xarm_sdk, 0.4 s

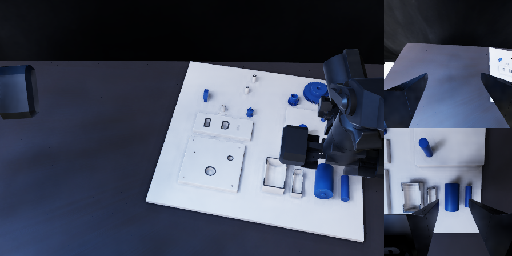R 335 -271 73, 25 -8 -96, -27 -96 1, 48. L 350 253 290, 77 1 -63, 1 -100 -1, 86. Camera -103 4 723, 64 -5 -76, -8 -100 0
right.set_servo_cartesian([334.6, -271.4, 72.8, 179.3, -15.4, -15.7])
right.set_gripper_position(470)
left.set_servo_cartesian([350.0, 252.6, 290.3, -179.1, -50.8, -0.2])
left.set_gripper_position(846)

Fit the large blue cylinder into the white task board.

right.set_servo_cartesian([334.8, -271.7, 60.6, 179.7, -14.7, -16.5])
right.set_gripper_position(473)
